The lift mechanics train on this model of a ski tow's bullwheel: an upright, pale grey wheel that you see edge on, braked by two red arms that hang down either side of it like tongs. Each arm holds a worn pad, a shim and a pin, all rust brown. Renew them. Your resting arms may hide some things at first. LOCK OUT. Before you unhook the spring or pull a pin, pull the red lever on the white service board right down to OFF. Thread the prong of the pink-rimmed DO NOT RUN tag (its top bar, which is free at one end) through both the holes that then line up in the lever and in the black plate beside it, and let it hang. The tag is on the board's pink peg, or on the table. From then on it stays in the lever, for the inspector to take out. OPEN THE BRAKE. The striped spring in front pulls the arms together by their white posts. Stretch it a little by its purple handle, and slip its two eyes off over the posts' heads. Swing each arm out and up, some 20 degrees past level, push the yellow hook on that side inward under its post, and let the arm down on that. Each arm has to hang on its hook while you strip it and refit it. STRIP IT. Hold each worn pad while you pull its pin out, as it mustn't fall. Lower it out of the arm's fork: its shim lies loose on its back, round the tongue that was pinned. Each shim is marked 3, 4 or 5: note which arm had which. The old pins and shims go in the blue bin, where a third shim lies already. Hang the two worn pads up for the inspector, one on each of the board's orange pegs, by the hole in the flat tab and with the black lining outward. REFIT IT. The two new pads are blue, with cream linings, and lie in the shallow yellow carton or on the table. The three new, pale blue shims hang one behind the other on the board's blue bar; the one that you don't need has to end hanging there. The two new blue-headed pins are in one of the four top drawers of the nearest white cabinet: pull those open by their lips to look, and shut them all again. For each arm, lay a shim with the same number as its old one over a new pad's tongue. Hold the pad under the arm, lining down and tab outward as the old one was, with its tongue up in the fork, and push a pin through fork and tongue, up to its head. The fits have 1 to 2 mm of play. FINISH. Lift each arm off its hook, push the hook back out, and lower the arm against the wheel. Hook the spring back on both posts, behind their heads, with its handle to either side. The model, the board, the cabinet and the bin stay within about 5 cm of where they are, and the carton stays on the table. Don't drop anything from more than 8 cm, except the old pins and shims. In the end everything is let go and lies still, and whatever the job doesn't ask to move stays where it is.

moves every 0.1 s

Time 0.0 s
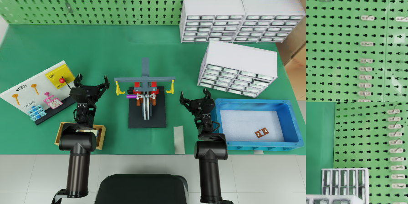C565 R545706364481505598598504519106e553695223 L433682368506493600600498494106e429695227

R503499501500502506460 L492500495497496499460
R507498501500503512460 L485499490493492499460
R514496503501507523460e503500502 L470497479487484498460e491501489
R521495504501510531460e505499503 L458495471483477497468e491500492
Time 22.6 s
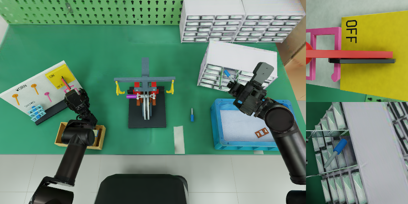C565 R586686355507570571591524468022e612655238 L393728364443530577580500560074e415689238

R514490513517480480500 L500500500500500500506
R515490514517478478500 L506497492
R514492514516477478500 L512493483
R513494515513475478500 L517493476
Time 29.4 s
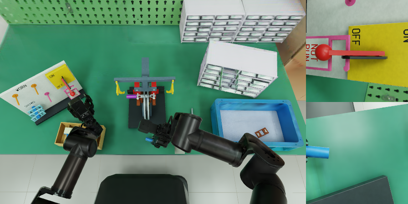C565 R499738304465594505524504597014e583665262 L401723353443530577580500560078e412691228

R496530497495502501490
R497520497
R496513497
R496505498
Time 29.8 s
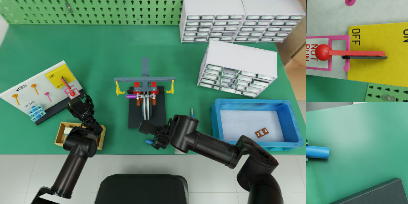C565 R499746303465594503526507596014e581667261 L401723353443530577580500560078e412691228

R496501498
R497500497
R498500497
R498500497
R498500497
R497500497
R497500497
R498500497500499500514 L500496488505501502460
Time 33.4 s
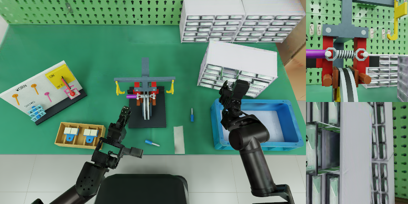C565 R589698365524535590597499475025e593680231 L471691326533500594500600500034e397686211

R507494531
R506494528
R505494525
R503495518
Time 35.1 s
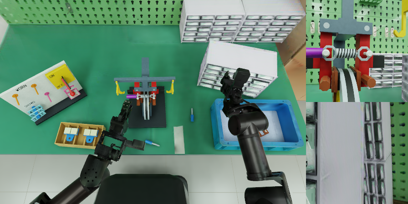C565 R592698377524535590597499474025e590677241 L472691335531500595500600500034e401688217

R499496502 L505499525
R499496502 L505499515
R499496502 L503501507
R499496502 L501500502
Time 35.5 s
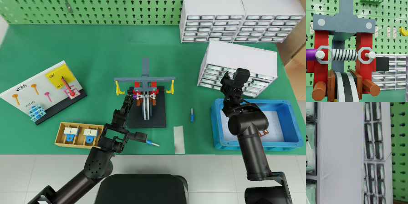C565 R592698377524535590597499474025e590677241 L474691341530500595500600500034e405689221

R499496502
R499496502
R499496502
R499496502
R499496502
R499496502
R499496502 L500500500500500500466
R499496502 L500500500500500500466
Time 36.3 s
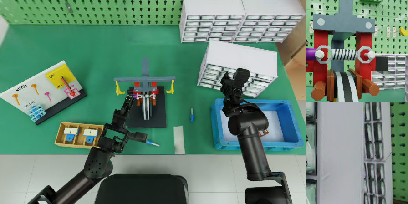C565 R592698377524535590597499474025e590677241 L474691341531500595500600500019e404689222

R499496502 L500500500500500500479
R499496502 L500500500500500500485
R499496502 L500500500500500500485
R499496502 L500500500500500500485
R499496502
R499496502
R499496502
R499496502
R499496502
R499496502
R499496502
R499496502
R499496502 L497500500
R499496502 L494500500
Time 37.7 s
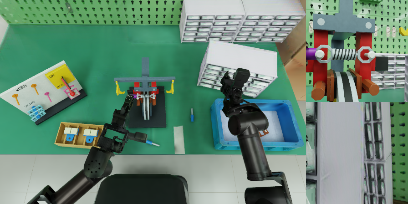C565 R592698377524535590597499474025e590677241 L474691341531501595500600499016e404689221

R499496502 L492500500
R499496502 L491501500
R499496502 L494501496500495500490
R499496502 L496500492500492500490
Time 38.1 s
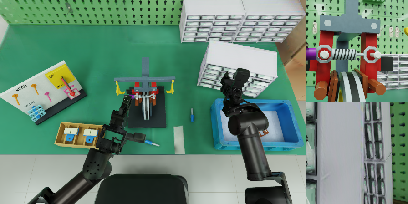C565 R592698377524535590597499474025e590677241 L472691340527500596500600500016e405690220

R499496502 L499501489500490500490
R499496502 L500501488500489500490
R499496502 L500502487500489499490
R499496502 L500502486500489499490
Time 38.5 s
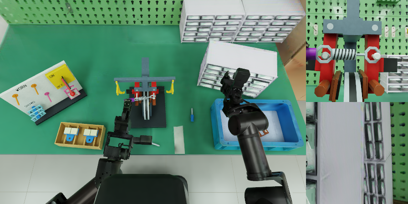C565 R592698377524535590597499474025e590677241 L472690335513499599499600501016e413693216

R499496502 L499503489499491500490
R499496502 L500503492499493500490
R499496502 L503502496500495500490
R499496502 L508503499500497500490
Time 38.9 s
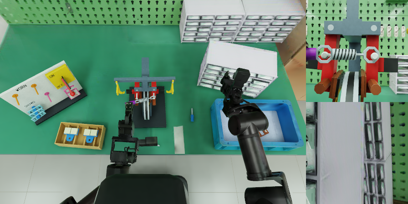C565 R592698377524535590597499474025e590677241 L474691332505500600500600500016e420695214

R499496502 L511502500499497500490
R499496502 L512501501
R499496502 L510501501500498500490e508501511
R499496502 L509501500e504500512
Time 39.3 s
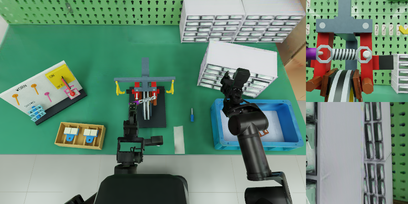C565 R592698377524535590597499474025e590677241 L477691332501501600500600499016e424696216

R499496502 L507500500
R499496502 L503500500
R499496502
R499496502
R499496502
R499496502
R499496502
R499496502
R499496502 L499499499
R499496502 L499499498
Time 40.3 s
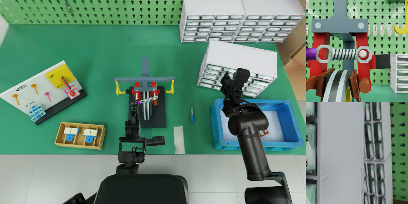C565 R592698377524535590597499474025e590677241 L479691332501500600500600500016e425696217

R499496502 L499499493
R499496502 L500500488
R499496502 L500502487
R499496502 L500502489e494499501
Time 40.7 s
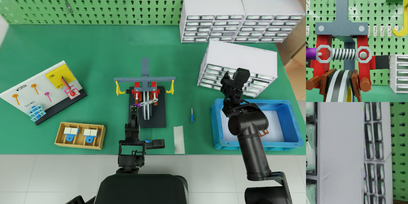C565 R592698377524535590597499474025e590677241 L479691329501500600500600500016e424696215

R499496502 L500501494e495499504
R499496502 L502499499
R499496502
R499496502
R499496502
R499496502
R499496502
R499496502
R499496502 L499507494501500494490
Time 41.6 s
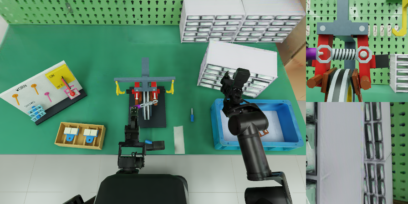C565 R592698377524535590597499474025e590677241 L479691327502499600501600501016e422696215

R499496502 L499514489502501488490
R499496502 L496531478503502478490
R499496502 L494542470504502469490
R499496502 L488550467501501466490
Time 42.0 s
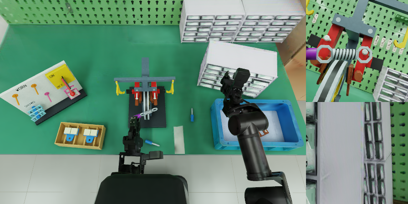C565 R592698377524535590597499474025e590677241 L479703318504492600539592506016e421695204

R499496502 L485551469499501467490
R499496502 L481551476496500467490
R499496502 L478553481493500468490e487494488
R499496502 L474548491487500471490e485494494
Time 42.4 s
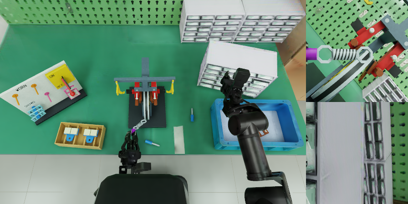C565 R592698377524535590597499474025e590677241 L472723310503498600579561499016e417693194

R499496502 L472544500482501473490
R499496502 L469531514476501479490
R499496502 L465526524470503486490
R499496502 L464507537470504492490
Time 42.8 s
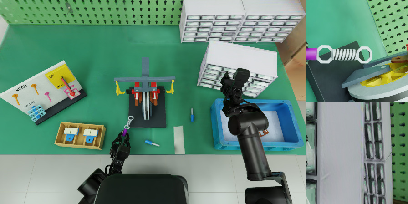C565 R592698377524535590597499474025e590677241 L461739315511538592592530476016e411691197

R499496502 L464497545469505498490
R499496502 L464487552470505501490
R499496502 L464486556470506502490
R499496502 L464485559470506502490
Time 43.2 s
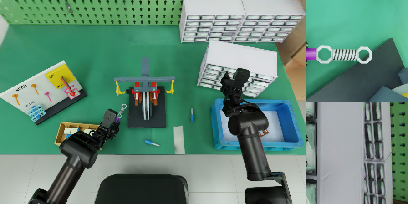C565 R592698377524535590597499474025e590677241 L448740331520578560589512455016e406688225

R499496502 L464486558470506502490
R499496502 L471491549476505502490
R499496502 L474497540481503503490
R499496502 L484511522488502503490
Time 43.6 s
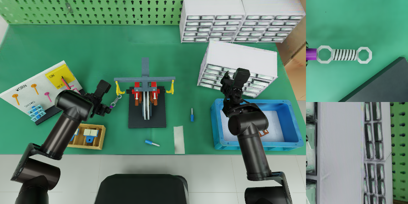C565 R592698377524535590597499474025e590677241 L438740347523593529585495447016e406672259

R499496502 L489516515495501503490
R499496502 L497519502497500501490
R499496502 L498514500
R499496502 L499507500
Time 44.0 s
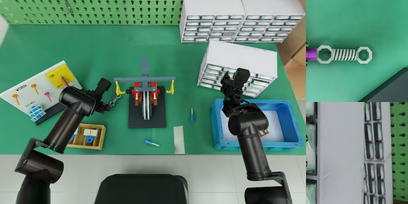C565 R592698377524535590597499474025e590677241 L437745350522594526585495447016e409669263

R499496502 L499505498
R499496502 L499503499
R499496502 L499503499
R499496502 L500502499
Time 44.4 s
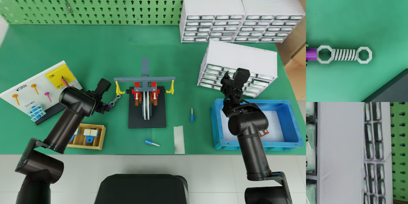C565 R592698377524535590597499474025e590677241 L437746349522594526585495447016e409669263

R499496502 L500502499
R499496502 L500502499
R499496502 L499502499
R499496502
R499496502
R496492493501499501506 L500501499500500500517
R493489483501499501506 L500500499500500500517
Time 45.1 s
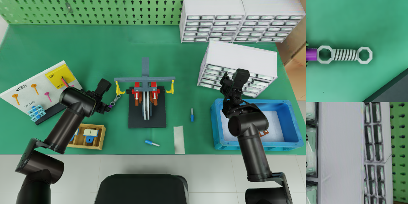C565 R590697375523535591597500475029e590678239 L437746349521594525585495447022e409669263

R486489474502499505500 L499488498500500500514
R477492470502499510500 L498475498
R462499470503497519500 L496463491503499488500
R449503472504496527500 L496455484505498477500
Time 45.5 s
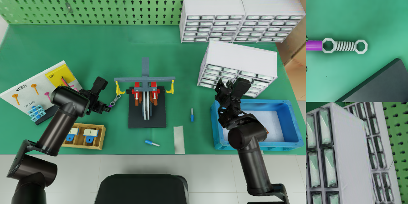C565 R578695363513536592595521478031e589683229 L437735346533591527584485447031e403670258

R443506472503496530500 L490463476506494471500
R442505472504496531500 L495470473507493465500
R443505471504496531500 L503478474506487465500e484524441
R443507470503496531500 L511480478503482467500e504531444
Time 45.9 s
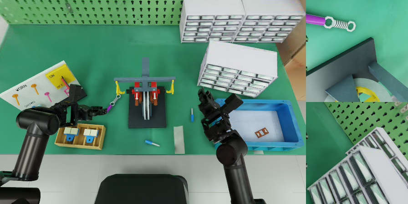C565 R554698352491533594578561486031e577691216 L439722337566562542575450456031e394678237

R443506471504496531500 L522481481501480467500
R443507471504496531500 L526482485501477468500
R441508471503495531500 L530482487500475469500
R442507471503495531500e480502474 L532482488498475469500
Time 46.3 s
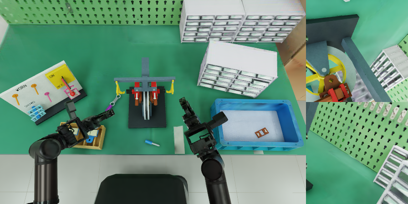C565 R530700340472518594543590495031e563695204 L451714331570529566555420477031e412692216

R446506473502496529500e488500478 L535482490498475469500
R448510474501496525500 L536482491498474470500e563508448
R460506480502497520500 L535484490497476473500e532498448
R470505485501498516500e497499494 L538491487496480476500
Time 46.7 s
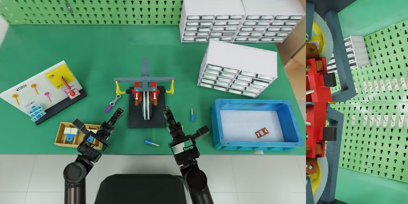C565 R512702331464505593513599499031e556695197 L462706330550507586527404493031e433696199

R481503490501499511500e508499500 L537492489496484480500
R481502492501497508500 L534492491497487482500e506496482
R491499497501499505500 L523493494499492488500e500498492
R498499500 L518496494499497493500
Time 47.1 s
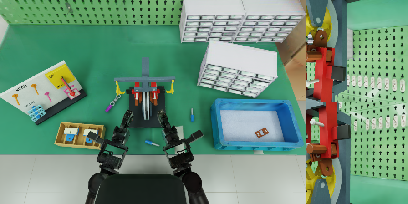C565 R506703328462500592500600500031e558695196 L474704327531501595502400500031e437695191

R501498501e514499506 L506497498500498497500
R501498501e515499507 L502497499e497500500
R499497501 Le494500501
R499497501 L501498500
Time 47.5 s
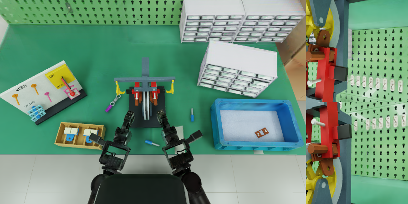C565 R505703328462500592500600500031e560695198 L475704326530500595500400500031e437695190

R502498501 L501497501
R502499501 L500497501
L500498501
hold
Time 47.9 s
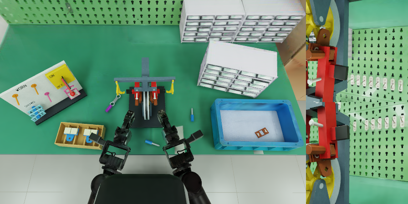C565 R506703328462500593500600500031e561695198 L475703327530500595500400500031e437695191

hold
hold
hold
R499499508 L503499508
R498498516 L505499516
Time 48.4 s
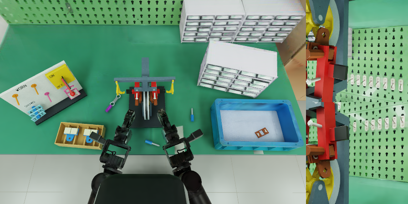C565 R506703329462499593500600501031e561695199 L475703328530500595500400500031e438695191

R495499522e507502527 L507499523e492506527
R493500524e508501532 L508500525e488506531
R492500518 L509499519
R494500511 L507499512
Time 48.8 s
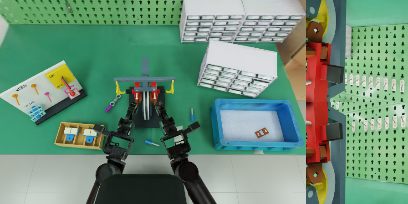C565 R504702338462499593500600501031e562696209 L478702337530499595500400499031e435697202

R498502505 L502501505e491501509
R499502502e506499506 L501502502e490500505
R499502501e507499504 L502502500
hold
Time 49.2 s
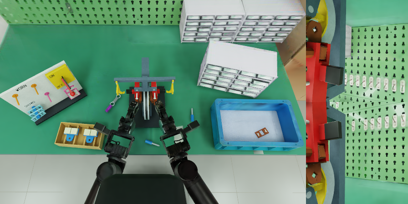C565 R503702339462499593500600501031e563696211 L479702338530500595500400500031e433697204

hold
R501502500
hold
hold
R500501500499500499479 L500501500500500500478
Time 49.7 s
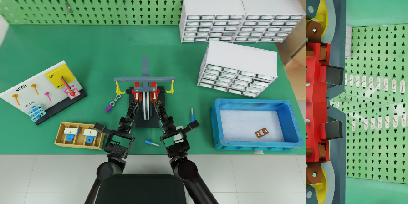C565 R503703339462500593500600500028e563696211 L479702338530500595500400500028e433697204

R500501500499500499479 L500500500500500500478
R500499500500500500486 L500500500500500500486
R500499500500500500494 L500499500500500500495
R500499500500500500495 L500499500500500500495
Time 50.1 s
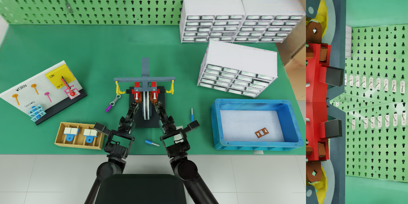C565 R503703339462500593500600500015e563696211 L479703338530500595500400500015e433697204

R500499500500500500495 L500500500500500500495
R500499500500500500505 L500500500500500500505
hold
R508498500 L491498499
